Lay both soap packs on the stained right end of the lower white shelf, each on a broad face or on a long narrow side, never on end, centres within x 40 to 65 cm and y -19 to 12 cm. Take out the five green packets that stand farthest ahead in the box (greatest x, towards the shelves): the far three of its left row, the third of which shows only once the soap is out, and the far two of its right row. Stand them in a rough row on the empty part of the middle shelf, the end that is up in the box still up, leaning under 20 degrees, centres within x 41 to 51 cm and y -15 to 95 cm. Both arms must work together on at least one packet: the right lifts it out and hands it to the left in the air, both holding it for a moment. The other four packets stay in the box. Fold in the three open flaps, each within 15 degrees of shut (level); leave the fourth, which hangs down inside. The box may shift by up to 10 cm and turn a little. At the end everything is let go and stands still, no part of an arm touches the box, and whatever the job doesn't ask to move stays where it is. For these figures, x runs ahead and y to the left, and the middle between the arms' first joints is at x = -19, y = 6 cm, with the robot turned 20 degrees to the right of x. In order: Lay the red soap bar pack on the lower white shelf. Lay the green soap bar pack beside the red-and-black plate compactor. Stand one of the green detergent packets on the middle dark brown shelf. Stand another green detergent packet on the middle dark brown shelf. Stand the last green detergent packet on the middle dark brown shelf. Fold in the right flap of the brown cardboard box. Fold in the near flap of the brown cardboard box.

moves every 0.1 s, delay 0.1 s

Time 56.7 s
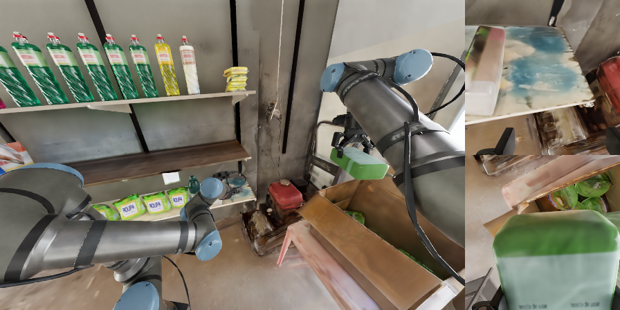C525 R615571366497597476599500488087 L504629399529565570593463495087

L594449487503503473500
L595447478501504471500
L602440465499505466500
L592445467499504470500
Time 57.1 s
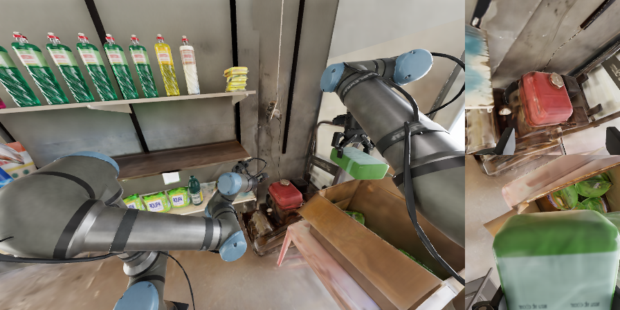C525 R615571366497597476599500488087 L544607391556544570569429489087

L582449459497505471500
L581446450494507468500
L604431428491510458500
L582443430490510463500
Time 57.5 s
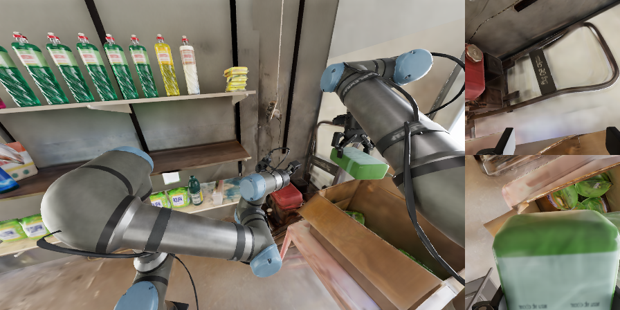C525 R615571366497597476599500488087 L576586373576521562533406491087

L564455436490509469500
L544468450492508477500
L526480468495505486500
L511492486498502494500
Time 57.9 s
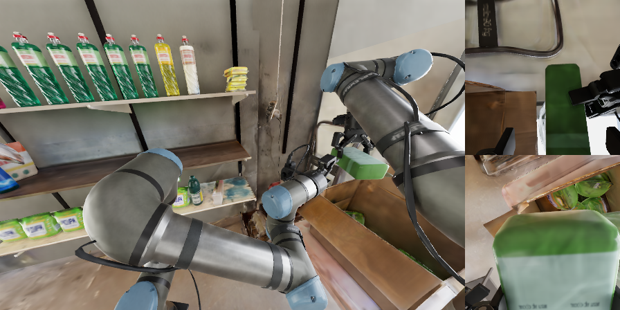C525 R615571366497597476599500488087 L594572354585501553501400499087

L503498496
hold
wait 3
L512499507
L536498523
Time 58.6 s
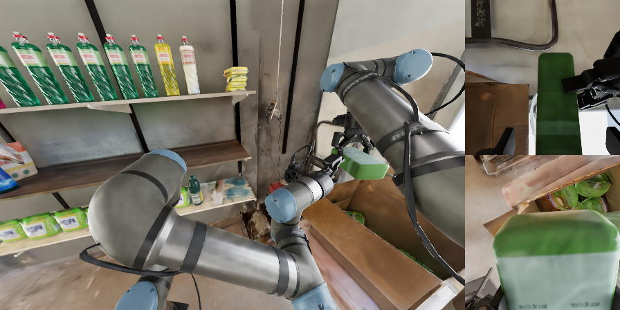C525 R615571366497597476599500488087 L596572353585500552500400500087

L556498541
L551500541
L527501524
L507501507
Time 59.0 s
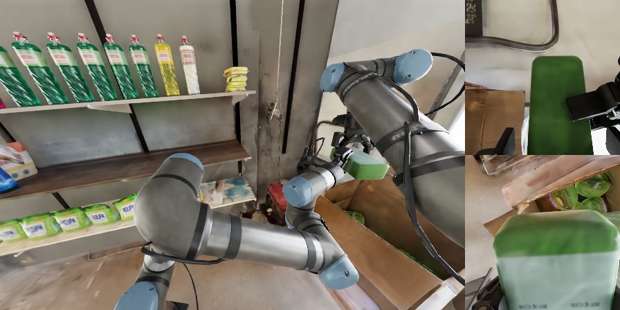C525 R615571366497597476599500488087 L612571365585500552500400500087

hold
hold
hold
L500500501500500500460
L500500501500500500460
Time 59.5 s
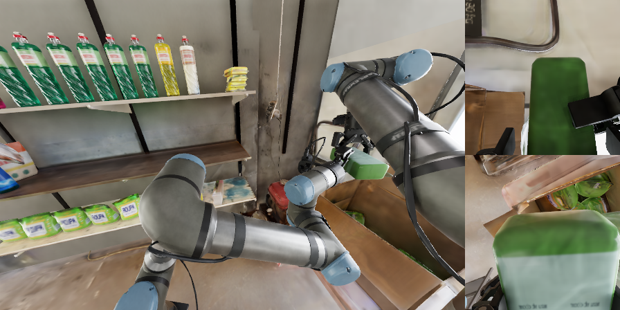C525 R615571366497597476599500488087 L612571365585500552500400500086

L500500501500500500460
L501500500500500500460
L501500500500500500460
L500500500500500500460
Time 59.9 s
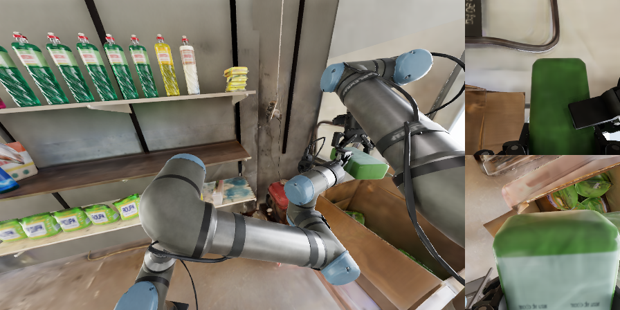C525 R615571366498597476599499488087 L612571365585500552500400500056

L500500500500500500460
R500500500499500501514
R500499500
hold
